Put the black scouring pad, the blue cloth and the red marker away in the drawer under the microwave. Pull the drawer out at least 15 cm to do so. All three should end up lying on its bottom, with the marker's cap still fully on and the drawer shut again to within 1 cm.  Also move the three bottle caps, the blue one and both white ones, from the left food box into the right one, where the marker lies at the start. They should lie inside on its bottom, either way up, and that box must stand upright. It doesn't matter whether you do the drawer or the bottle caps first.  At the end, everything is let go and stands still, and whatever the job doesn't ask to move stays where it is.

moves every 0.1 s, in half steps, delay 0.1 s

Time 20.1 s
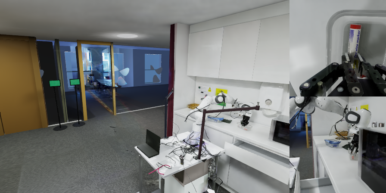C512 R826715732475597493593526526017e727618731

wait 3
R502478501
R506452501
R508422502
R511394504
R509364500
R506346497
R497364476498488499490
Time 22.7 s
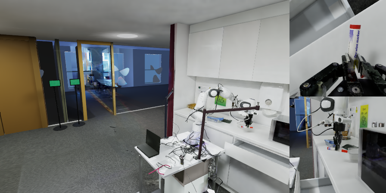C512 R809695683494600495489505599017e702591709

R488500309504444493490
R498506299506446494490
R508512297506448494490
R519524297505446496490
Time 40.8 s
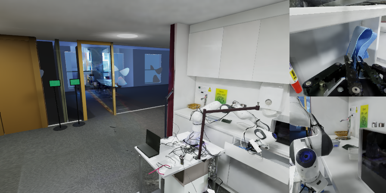C512 R789742642470577556467436569008e731630672

R526506507
R523502512
R520502513
R514500512
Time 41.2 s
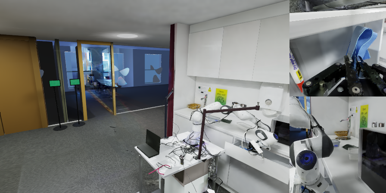C512 R791743642470577556465436569008e731633671

R510500507
R505500503
hold
hold
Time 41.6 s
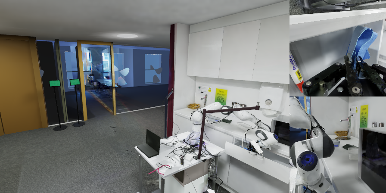C512 R792743643472576558465435568008e732633671

R496498498
R496496498
R498496499
R498496499
R496496498
R496496498
R496498500
R506500501
R519504503
R519502503499498502540
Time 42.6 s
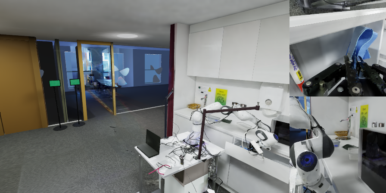C512 R793743644472576558466436568008e732634670

R513502500499498502540
R510504485499498502540
R512504474499498502536
R514502466499498502527
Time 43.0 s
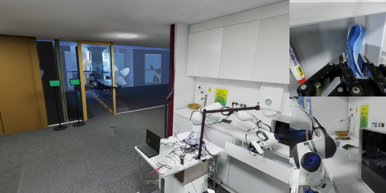C512 R796745644472577557466436569036e732637670

R517502461502498501518
R511470467502498501510
R507438474
R504388484
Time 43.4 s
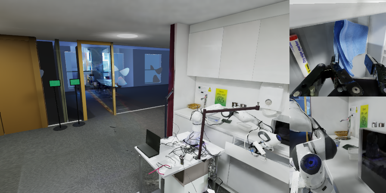C512 R798743640472576558466436569055e732639668

R500346491
R495316497
R488302500
R481314535489496496500
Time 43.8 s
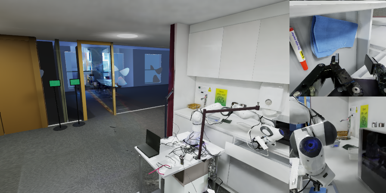C512 R801718640473577559465436568055e729630670

R475332571480494491500
R469376624470490484500
R463426619473490487500
R449452652467488482500
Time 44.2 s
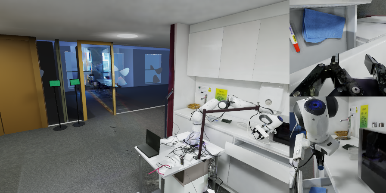C512 R804699650478584550460446574055e722614679

R439470672462488477500
R432472693457488470500
R427464710455486466500
R420460714455486466500
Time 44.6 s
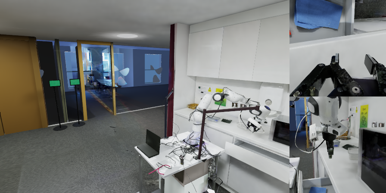C512 R806695677487594531450467580055e708596696

R417460707453486465500
R423462697452486463500
R430464687452486463500
R439464683453486461500
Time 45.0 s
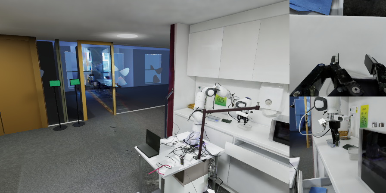C512 R801689711503600507442496581055e687585707

R447464676453486461500
R456464674453486461500
R463468673453486461500
R472470674451484460500
